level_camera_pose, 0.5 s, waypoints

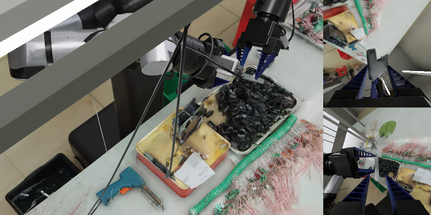R 176 801 676, 74 63 24, -29 62 -73, 47. L 231 826 691, -29 62 -73, 61 -46 -64, 59. Camera 1227, 0 82 58, 100 0 0
R544700419574563524471562427047 L558706423471562427561454436059

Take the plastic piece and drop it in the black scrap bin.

R544700419574563524471562427048 L556705422471562427561453436018
